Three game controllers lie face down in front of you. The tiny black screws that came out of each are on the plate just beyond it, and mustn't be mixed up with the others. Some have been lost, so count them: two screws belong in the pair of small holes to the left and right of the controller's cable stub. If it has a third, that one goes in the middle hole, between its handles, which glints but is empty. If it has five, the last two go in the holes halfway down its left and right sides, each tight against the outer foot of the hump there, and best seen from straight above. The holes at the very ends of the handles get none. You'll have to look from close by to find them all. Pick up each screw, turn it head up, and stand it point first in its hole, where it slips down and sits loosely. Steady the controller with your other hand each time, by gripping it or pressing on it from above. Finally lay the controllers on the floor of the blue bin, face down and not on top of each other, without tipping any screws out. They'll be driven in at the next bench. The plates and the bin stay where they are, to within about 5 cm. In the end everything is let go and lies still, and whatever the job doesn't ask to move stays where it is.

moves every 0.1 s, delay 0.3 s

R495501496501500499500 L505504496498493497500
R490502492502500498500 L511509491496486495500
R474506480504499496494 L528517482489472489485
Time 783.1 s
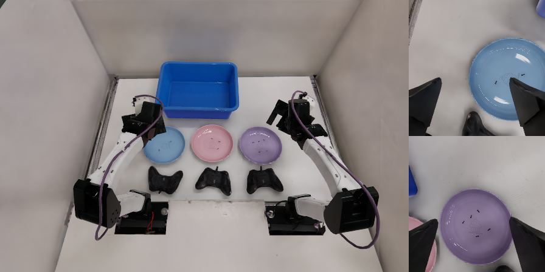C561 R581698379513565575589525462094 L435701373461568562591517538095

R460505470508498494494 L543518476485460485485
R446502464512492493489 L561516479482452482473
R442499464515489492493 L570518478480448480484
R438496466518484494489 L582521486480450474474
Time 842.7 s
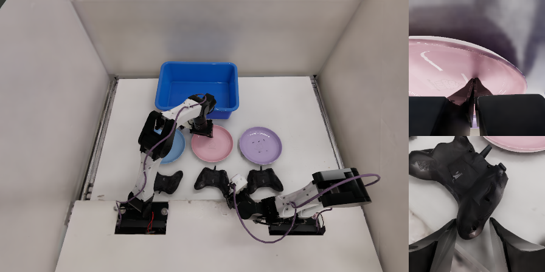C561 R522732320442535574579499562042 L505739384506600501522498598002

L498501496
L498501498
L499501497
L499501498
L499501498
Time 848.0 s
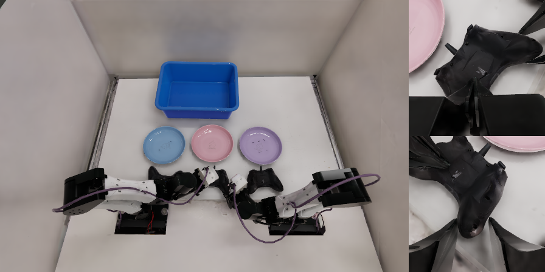C561 R522732320442535574579499562040 L505729329574547549548516414002

L515476503503500488500
L513478503503500490500
L510482503502500492500
L506487503501499495500
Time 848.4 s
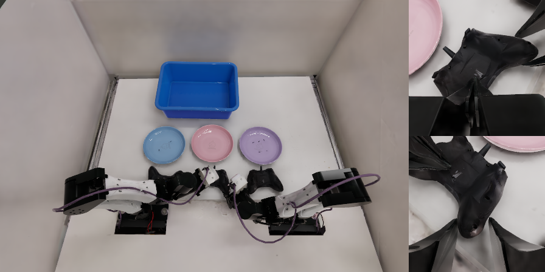C561 R522732320442535574579499562040 L506728328576545548547514413002

L504491502501499497500
L503493502
L502494502
L502495501
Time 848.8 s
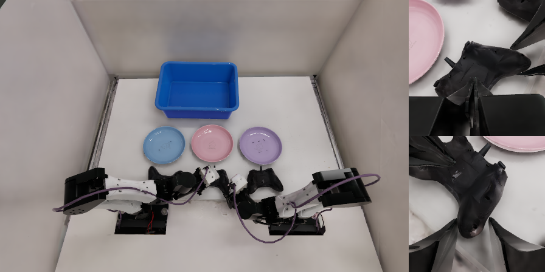C561 R522732320442535574579499562040 L509725328578539548547513413002

L501497501
hold
L499502501
L499503500
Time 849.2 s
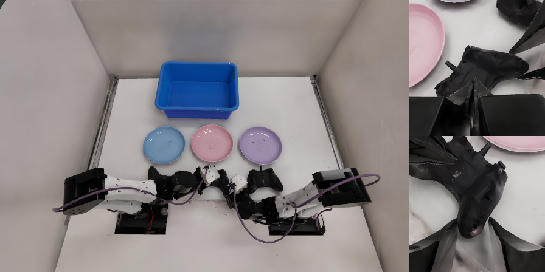C561 R522732320442535574579499562040 L510723329579537548548512413002

L499503500
L499503500
L498503501
L498503501
L499503500
L499503500
L500503500500500500500
L501502500500500498500
L502502499500500497500
L503501499501500496500
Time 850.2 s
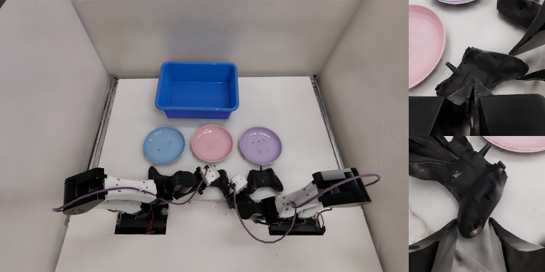C561 R522732320442535574579499562040 L510723329579537549548512413002

L502504498501500496500
L500507497
L496514496500500500500
L491520495499500504500
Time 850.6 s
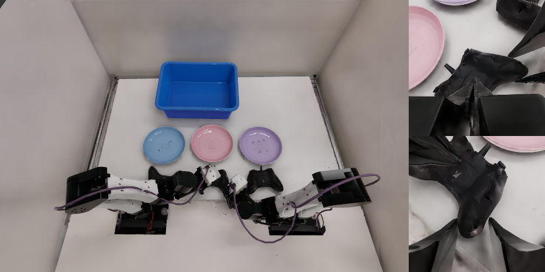C561 R522732320442535574579499562040 L511723329579537549548512413002

L490518496499500504500
L491515497499500503500
L491512497
L491512497
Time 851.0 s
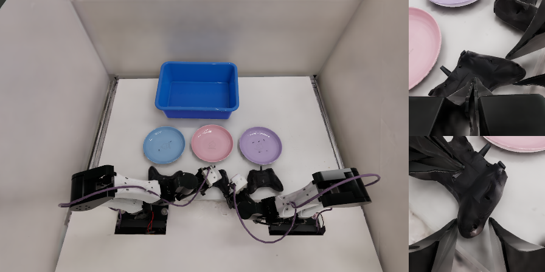C561 R522732320442535574579499562040 L512725328580535549548512413002

L491511497
L492510498
L493508498
L497504499
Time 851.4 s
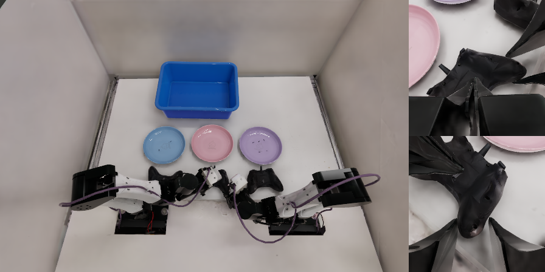C561 R522732320442535574579499562040 L512725328579536549548512413002

hold
hold
hold
hold
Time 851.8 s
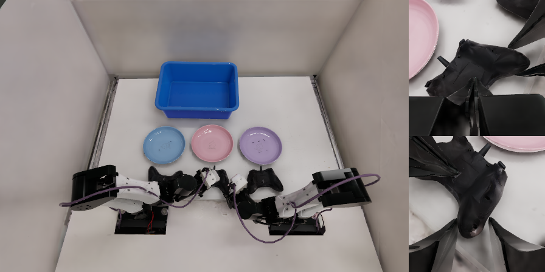C561 R522732320442535574579499562040 L510728328579538549548512413002

hold
hold
L499501500500500501514
L499501500500500501507
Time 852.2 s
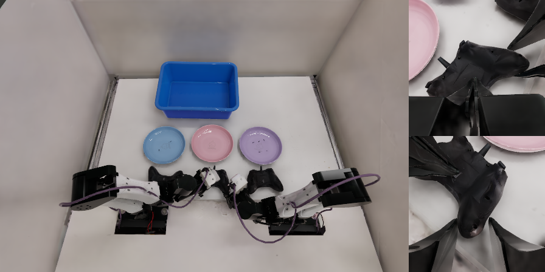C561 R522732320442535574579499562040 L510728328579537549548512413002

hold
hold
hold
hold
hold
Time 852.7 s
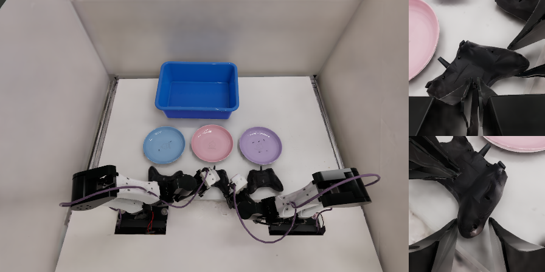C561 R522732320442535574579499562040 L510728328579537549548512413009

R500500500500500500525
R500500500500500500525
R500500500500500500520
hold
hold
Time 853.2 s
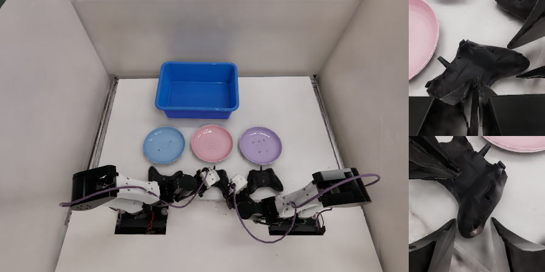C561 R522732320442535574579499562054 L510728328579538549548512413009

L501498500
L501498500
R500492500 L501498500
R500484500 L501498500
